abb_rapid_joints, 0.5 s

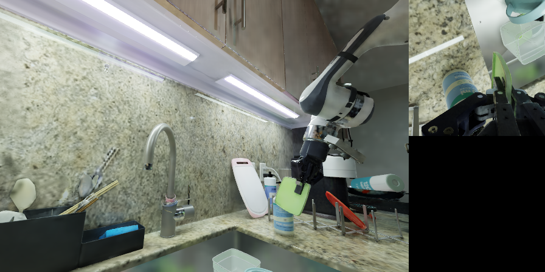R joints 14 8 -35 -130 39 143 -26, 553 -164 162, 31 22 -93, 39 86 33, 5. Camera 409 455 230, 67 -72 18, -74 -67 4
MoveAbsJ [14.0,8.0,-35.2,-130.1,39.4,143.3,-25.7], vmax, fine, tool0;
g_MoveTo 5.4;

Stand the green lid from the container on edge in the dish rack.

MoveAbsJ [10.9,6.5,-40.4,-120.0,8.5,126.7,-34.4], vmax, fine, tool0;
g_MoveTo 0.0;
